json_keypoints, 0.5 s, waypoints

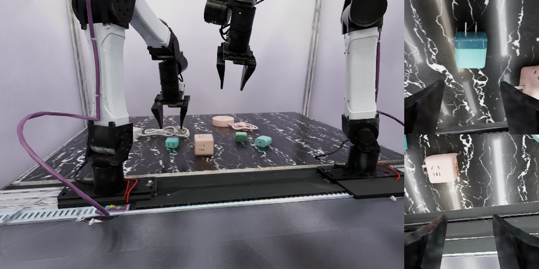R 181 -10 221, 43 2 -90, -16 -98 -10, 52. L 285 167 83, 25 -5 -97, -19 -98 0, 65. Camera -484 163 282, 95 -12 -30, -13 -99 0
{"right": {"points": [129.2, -12.7, 329.2, 186.7, 25.2, 224.5, 175.4, -45.5, 217.5]}, "left": {"points": [255.6, 173.2, 198.8, 277.2, 125.5, 82.8, 293.0, 208.7, 82.4]}}

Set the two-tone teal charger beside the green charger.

{"right": {"points": [166.8, -15.5, 320.4, 226.5, 31.5, 217.1, 212.1, -57.3, 207.9]}, "left": {"points": [260.9, 170.3, 174.5, 283.3, 122.6, 58.6, 299.3, 206.6, 58.6]}}
